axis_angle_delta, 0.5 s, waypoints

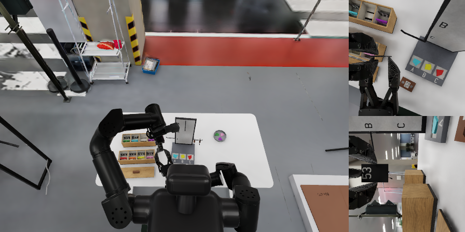R 408 146 144, 92 38 -8, -38 93 0, 43. L 414 150 183, 0 0 -100, -93 -38 0, 13. Camera -123 37 1324, 57 2 -82, 4 -100 0

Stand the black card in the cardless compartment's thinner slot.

right position: 0.0 0.0 0.0; rotation: 0.67 0.12 -0.73 0.1; gripper: 0.0
left position: 0.2 0.1 -0.1; gripper: 0.0
